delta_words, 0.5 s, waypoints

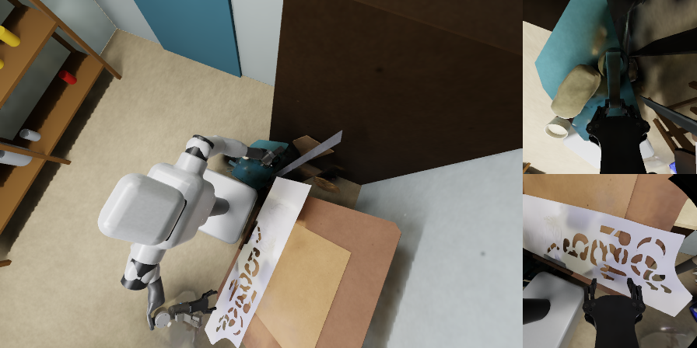R -253 1141 -488, 80 60 0, -2 2 -100, 72. L 46 1420 326, 5 100 7, 64 2 -77, 26. Camera 1492, 0 99 17, 100 0 0

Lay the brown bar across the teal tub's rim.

L right 45 down 6 away 11 ccw 27 tipright 2 close 26
